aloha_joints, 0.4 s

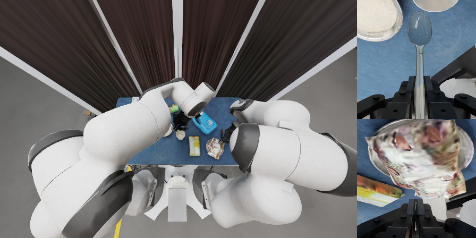R joints 33 17 -53 -143 30 103 -44, 278 -289 101, -50 54 -68, -73 -68 0, 1. L joints -18 5 -21 -123 11 92 -36, 330 36 230, -34 48 -81, -80 -60 -2, 8. Camera 121 -1 898, 38 3 -93, 4 -100 -1
[-0.309, 0.088, -0.370, -2.142, 0.183, 1.608, -0.624, 0.09, 0.569, 0.289, -0.934, -2.492, 0.521, 1.797, -0.763, 0.02]

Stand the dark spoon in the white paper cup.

[-0.341, 0.226, -0.373, -2.075, 0.192, 1.598, -0.683, 0.00, 0.569, 0.289, -0.934, -2.492, 0.521, 1.797, -0.763, 0.00]
